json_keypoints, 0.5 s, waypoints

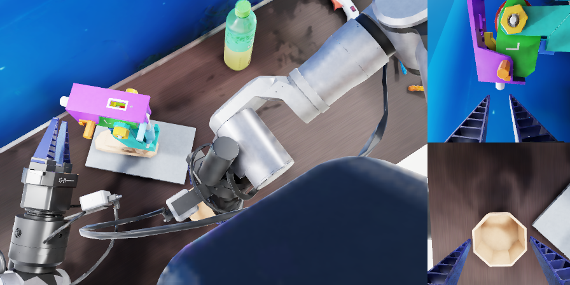R 253 -46 53, -2 34 -94, 100 3 -1, 94. L 474 108 212, 73 -66 18, 10 -15 -98, 33. Camera 136 6 878, 25 -15 -96, -52 -85 0
{"right": {"points": [255.6, -87.7, 165.5, 195.9, -48.3, 53.6, 309.5, -44.4, 52.1]}, "left": {"points": [386.1, 187.0, 191.0, 476.6, 104.0, 186.0, 471.1, 111.8, 238.0]}}

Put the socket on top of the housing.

{"right": {"points": [254.9, -83.4, 153.8, 196.4, -43.6, 42.2, 306.9, -40.1, 40.3]}, "left": {"points": [386.1, 187.0, 191.1, 476.7, 104.0, 185.5, 471.1, 112.0, 239.0]}}
